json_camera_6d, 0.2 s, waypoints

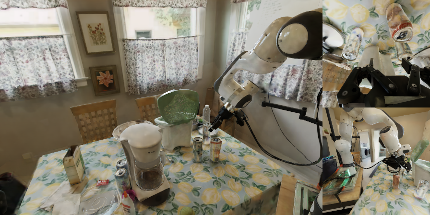R 310 127 969, -45 71 55, -45 35 -82, 75. Camera 702, -6 -92 -38
{"arm": {"position": [0.310, 0.127, 0.969], "rotation": [0.773, 0.615, -0.156, -0.446, 0.351, -0.823], "gripper": 0.075}}

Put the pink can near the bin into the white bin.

{"arm": {"position": [0.329, 0.135, 0.927], "rotation": [0.762, 0.625, -0.170, -0.475, 0.360, -0.803], "gripper": 0.074}}
